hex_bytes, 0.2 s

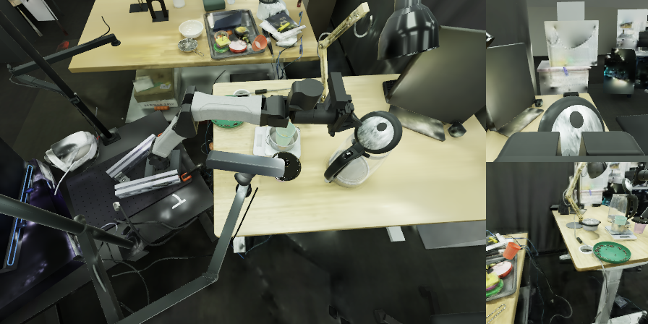R 323 521 389, 100 2 -2, -2 1 -100, 0. Camera 831, 0 89 46, 100 0 0

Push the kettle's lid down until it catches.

78A79F89E8077F5801FFF
